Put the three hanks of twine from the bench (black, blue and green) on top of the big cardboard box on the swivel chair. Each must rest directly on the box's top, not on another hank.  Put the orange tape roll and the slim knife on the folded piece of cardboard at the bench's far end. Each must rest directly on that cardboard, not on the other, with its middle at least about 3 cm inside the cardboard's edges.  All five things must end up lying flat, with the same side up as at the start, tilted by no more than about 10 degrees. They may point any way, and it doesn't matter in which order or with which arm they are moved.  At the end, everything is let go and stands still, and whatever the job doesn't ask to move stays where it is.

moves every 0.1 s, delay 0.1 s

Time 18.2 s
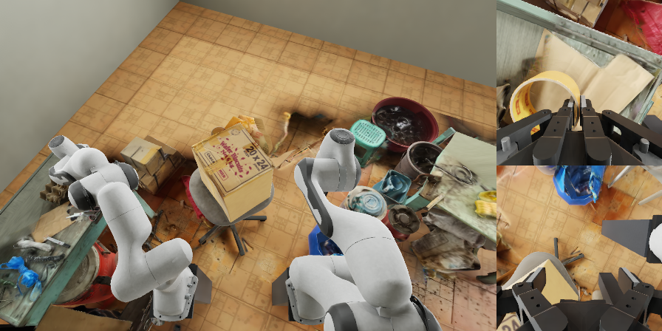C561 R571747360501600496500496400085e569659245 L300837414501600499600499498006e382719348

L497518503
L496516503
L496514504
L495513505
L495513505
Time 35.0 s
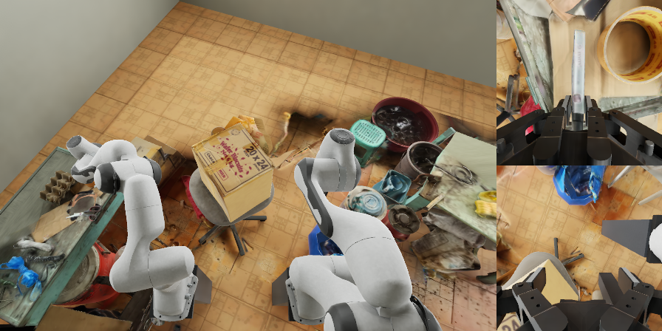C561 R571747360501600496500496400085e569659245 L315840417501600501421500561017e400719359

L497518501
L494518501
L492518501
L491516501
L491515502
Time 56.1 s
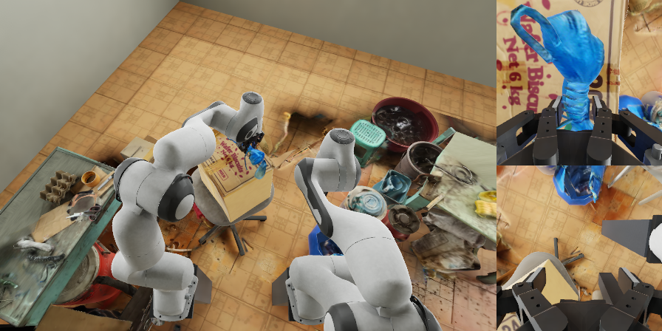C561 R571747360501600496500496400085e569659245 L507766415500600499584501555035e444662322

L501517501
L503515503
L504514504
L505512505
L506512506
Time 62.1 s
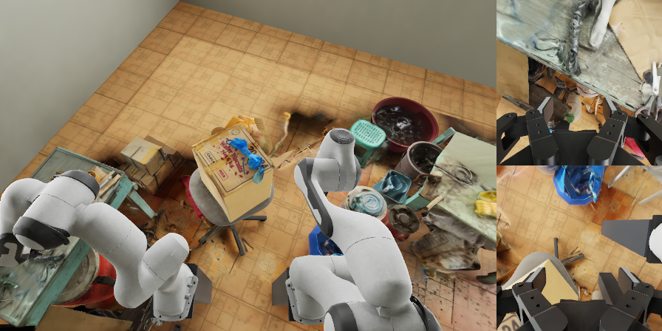C561 R571747360501600496500496400085e569659245 L282808314499600496488504599062e380676313

L460544490504495498500
L474535497505497499500
L484526500505498499500
L491518502505498499500
L495512502506498499500
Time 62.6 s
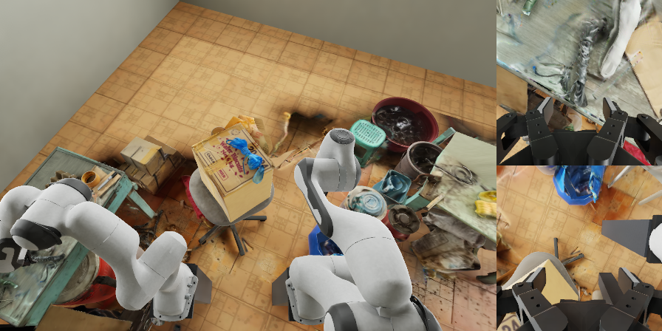C561 R571747360501600496500496400085e569659245 L271822310500600495484505599062e368690315

L497510502506498499500
L499509501506498499500
L499507501506499499500
L500505501505499499500
L500504501505499499500
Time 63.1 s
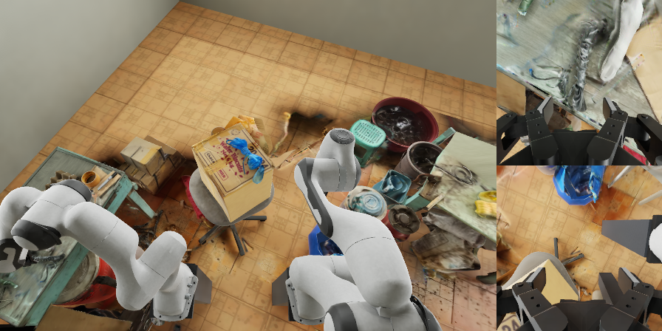C561 R571747360501600496500496400085e569659245 L270824310500600495484505599062e366693315

L500503501505499499500
L500503501505499499500
L500503500505499499500
L500502499503499500500
hold
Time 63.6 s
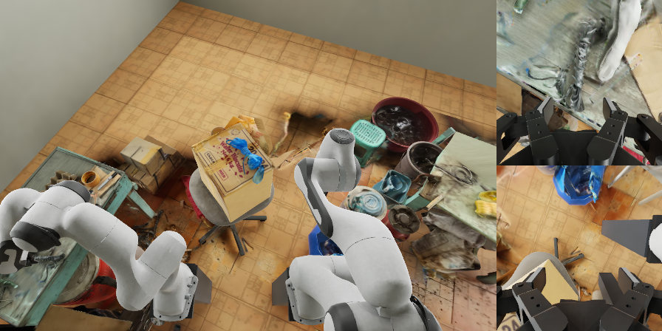C561 R571747360501600496500496400085e569659245 L270825310501600499483501599062e366693314

hold
L500500502
L500500502
hold
hold
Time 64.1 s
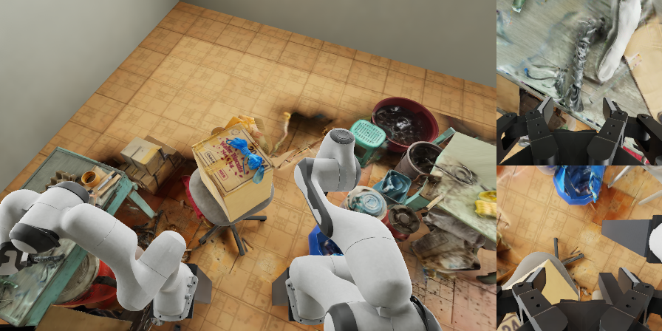C561 R571747360501600496500496400085e569659245 L270825311501600500483500599062e365693314

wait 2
L493502499500502500492
L486505498500504500492
L474511497500507500485
L464517495500509500493
L462529494500509499489
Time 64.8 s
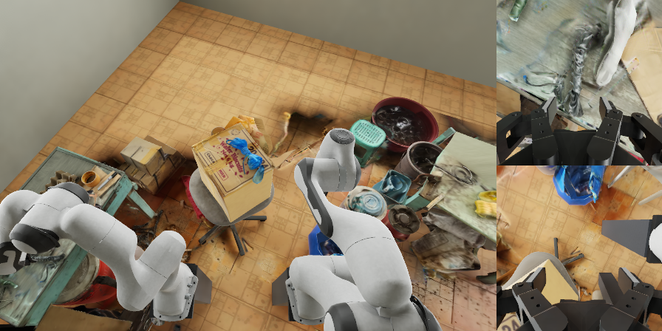C561 R571747360501600496500496400085e569659245 L266826311500600500488500599047e363697313

L463540494500508499495
L474544495500506499500
L483544497499504499500
L491536499
L494526501
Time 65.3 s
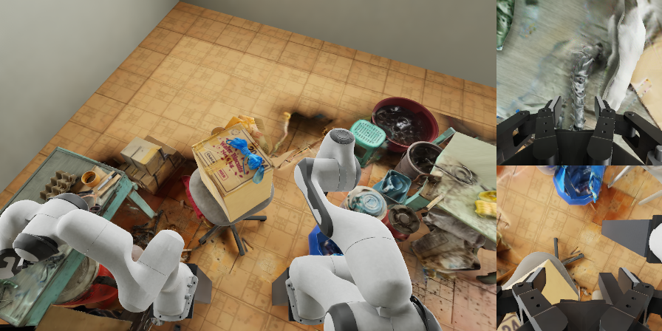C561 R571747360501600496500496400085e569659245 L258841309501600500495500600042e356711311

L494516501
L493511500
L493507499
L494506498
L494505498
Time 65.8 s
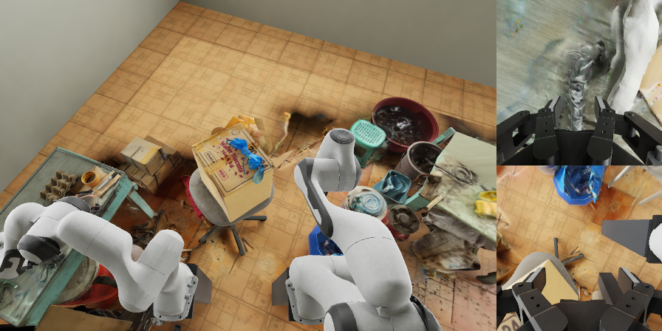C561 R571747360501600496500496400085e569659245 L258846310502600499496501600042e355717311

L495505499
L495504499
L495503499
L495503499
L495503499
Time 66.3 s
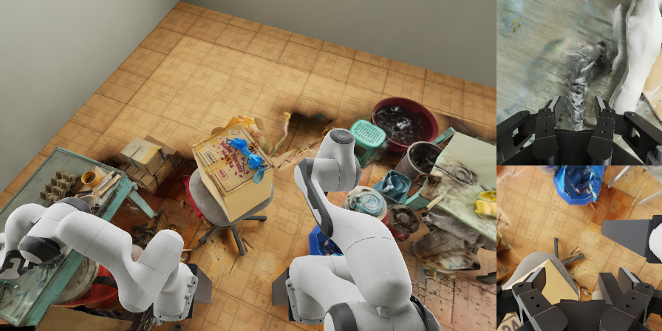C561 R571747360501600496500496400085e569659245 L257848309502600499497501600042e354718311

L495502499
L495501499
L495501499
L495500499
L496500499
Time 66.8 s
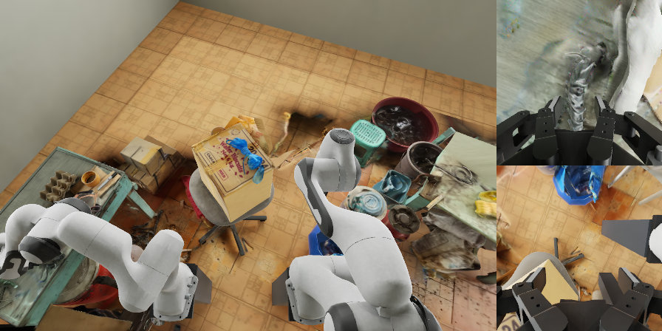C561 R571747360501600496500496400085e569659245 L257848309501600499496501600042e354719311

L498500499
hold
hold
hold
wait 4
L500500499500499500460
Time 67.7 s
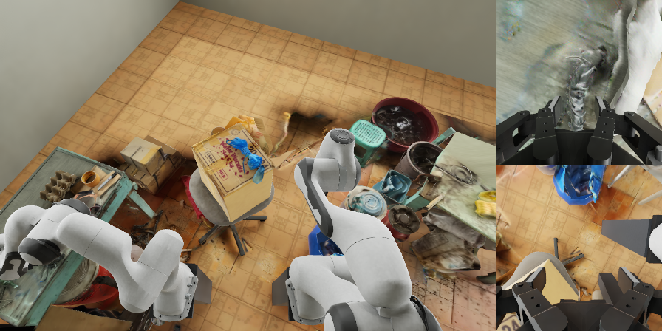C561 R571747360501600496500496400085e569659245 L256848309501600500496500600042e354719310

L500500499500499500460
L500500499500499500460
L500500499500500500475
L501500501500500500481
L501500501500500500481
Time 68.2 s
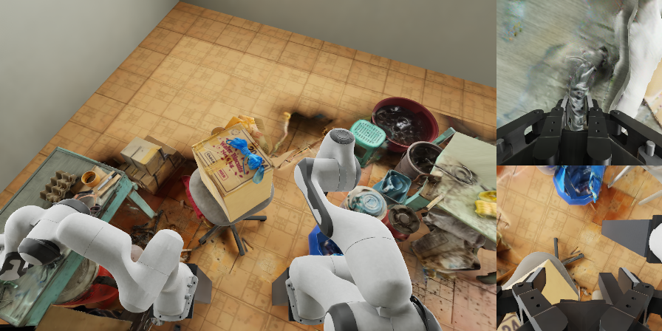C561 R571747360501600496500496400085e569659245 L256848309500600500496500600019e354717310

L501500501500500500481
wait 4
L501492500
L501483500
L501466500
L502449500
L507429501
L516415501499502497490
L536412507499505496490
L552415513498509496490
